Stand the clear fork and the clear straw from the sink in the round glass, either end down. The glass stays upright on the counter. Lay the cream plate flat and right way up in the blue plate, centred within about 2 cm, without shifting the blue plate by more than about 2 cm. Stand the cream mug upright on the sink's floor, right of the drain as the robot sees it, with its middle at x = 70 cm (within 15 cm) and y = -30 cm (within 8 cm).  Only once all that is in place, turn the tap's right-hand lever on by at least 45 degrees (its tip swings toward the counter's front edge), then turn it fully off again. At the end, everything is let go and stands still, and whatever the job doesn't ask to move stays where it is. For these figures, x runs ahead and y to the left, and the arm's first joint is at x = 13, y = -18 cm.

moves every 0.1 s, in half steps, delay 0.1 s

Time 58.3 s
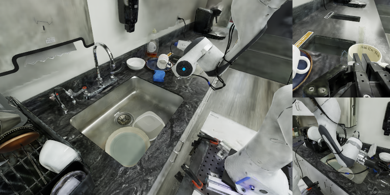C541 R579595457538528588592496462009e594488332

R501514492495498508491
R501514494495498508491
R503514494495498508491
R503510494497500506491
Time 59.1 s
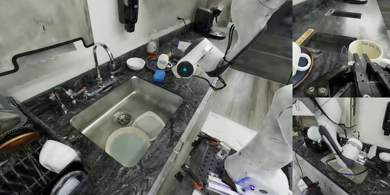C541 R579597456537530588592498462009e594488333

hold
hold
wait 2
R500498498500500500517
R500498500500500500517
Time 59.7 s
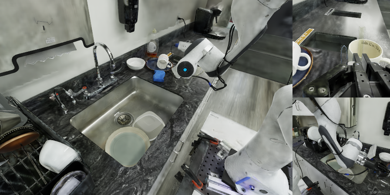C541 R579597456537530588592498462009e594488333

R500498500500500500517
R500500500500500500509
hold
hold
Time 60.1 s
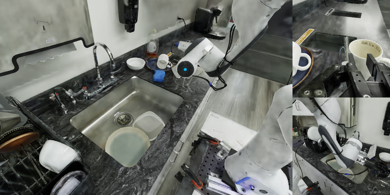C541 R579597456537530588592499462027e594488333

hold
hold
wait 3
R494476483498500502512
R485454464495502506512
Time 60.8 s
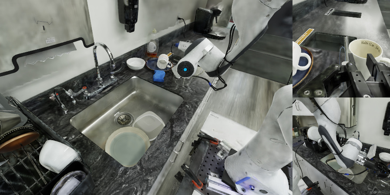C541 R579597456537530588593499462028e595488332

R495460488488506519510
R512472517479510528500
R528494545473514536500
R536506570470516539500
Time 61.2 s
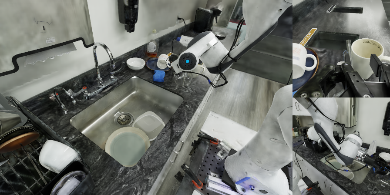C541 R578593455534538586592507460039e601486330

R529510573470518539500
R519512572470518537500
R506516563469520535500
R499516558469518533500
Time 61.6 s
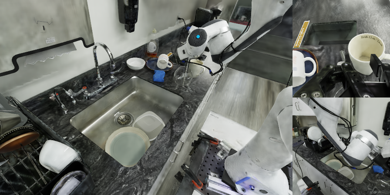C541 R584593463531559575584520450039e603487332

R493514552469518531500
R494512546469518531500
R493512537467520529500
R489510531467520529500
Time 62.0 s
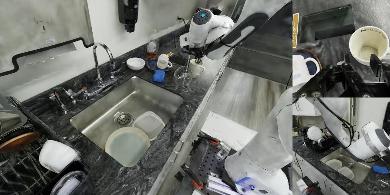C541 R584594468526576560573526436039e601488336

R489512529465520527500
R492514525464520525500
R494516526462522523500
R495518528462522523500
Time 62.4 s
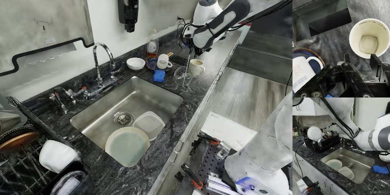C541 R585594470517588544560526424039e599489339

R499522534460524522500
R500526538458524520500
R510532549458524520500
R511536557462522517500
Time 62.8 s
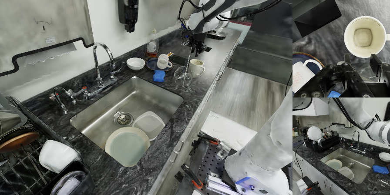C541 R588594472511596524545517412039e597493345

R505538555469516513500
R499538552475512512500
R492536543477508510500
R489532537481506508500
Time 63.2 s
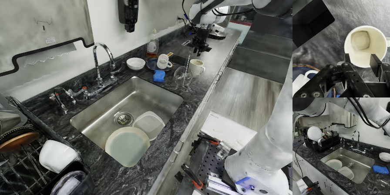C541 R593596478506599510533507406039e595499356

R485528533483504508500
R483526529485502509500
R482524526485502509500
R482524524487500509500
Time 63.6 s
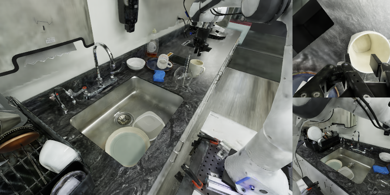C541 R596598482504600504528502404039e594504362

R482524524487500509500
R478524520489498507500
R475522514491498507500
R471522509491496505500
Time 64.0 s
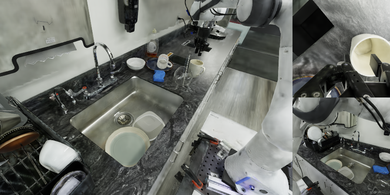C541 R598598484503600500525500403039e595507366

R467520507493496505500
R467518505493494505500
R470518503493496505500
R476516504495496506500
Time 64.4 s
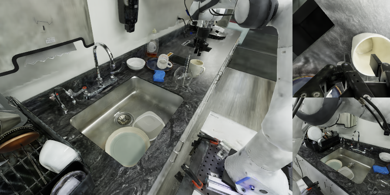C541 R596599484502600499526498403039e594509367

R486512505
R494506503
hold
hold
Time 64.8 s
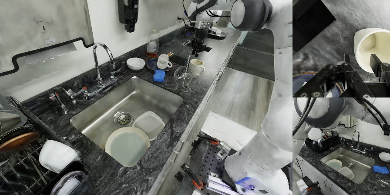C541 R593601485501600497527497404039e594511369

R502496498
R502498498
hold
R500500496
R500500496
R500500496
R500500496
R500500496
R500500496
R500500496
R500500496
R500500496
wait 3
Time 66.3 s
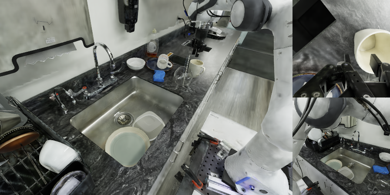C541 R594601485500600497527497404039e594511369

hold
hold
hold
hold
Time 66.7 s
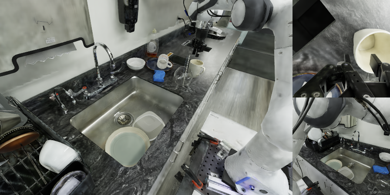C541 R594601485500600497527497404039e594511369

hold
R498520502
R498536502
R498546504
R499542506
R499540508
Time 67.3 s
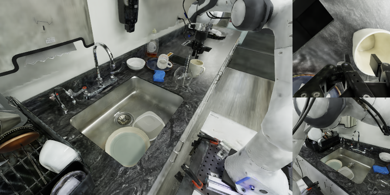C541 R594605484500600496527497404039e594511369

R501536510
R501532512
R501530512
R501526514
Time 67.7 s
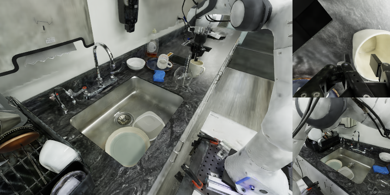C541 R594609483500600496527496404039e593511370

R501526514
R501528514
R501526514
R501520514
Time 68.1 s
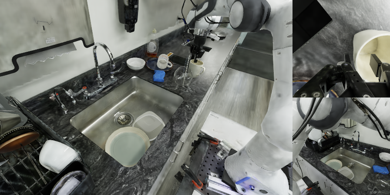C541 R594611483500600496527496404039e593512370

R501516514
R501512514
R501510514
R501510514
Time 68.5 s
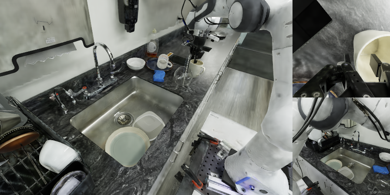C541 R594612483500600496527497404039e593512370

R501510512
R501506510
R501502508
R501498508
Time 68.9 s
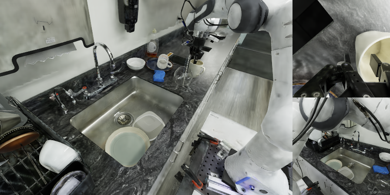C541 R594614484500600497527497404039e593513371

R501496506
R502496504
hold
hold
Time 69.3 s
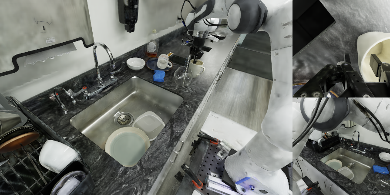C541 R594613485500600498527498404039e593513371

hold
R498500496
R498500496
R498500496
R498500496
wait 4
